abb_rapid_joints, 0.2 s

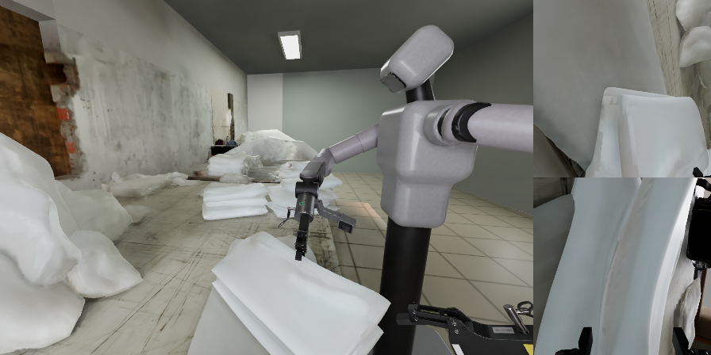R joints 63 3 -95 -74 -27 -10 17, 359 298 107, 8 86 -50, 5 50 86, 69. L joints 79 36 -58 -97 -122 58 -19, 179 499 124, 77 -38 -52, 47 -23 86, 70. Camera 350 794 426, 18 -96 -20, -98 -18 0
T_ROB_R: MoveAbsJ [62.5,3.5,-94.9,-74.1,-27.0,-10.2,17.2], vmax, fine, tool0;
T_ROB_R: g_MoveTo 68.6;
T_ROB_L: MoveAbsJ [78.7,36.2,-57.9,-96.9,-122.2,57.7,-19.0], vmax, fine, tool0;
T_ROB_L: g_MoveTo 69.5;

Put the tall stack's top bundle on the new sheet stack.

T_ROB_R: MoveAbsJ [63.3,4.8,-94.9,-77.4,-26.8,-8.3,18.9], vmax, fine, tool0;
T_ROB_R: g_MoveTo 70.1;
T_ROB_L: g_MoveTo 70.4;
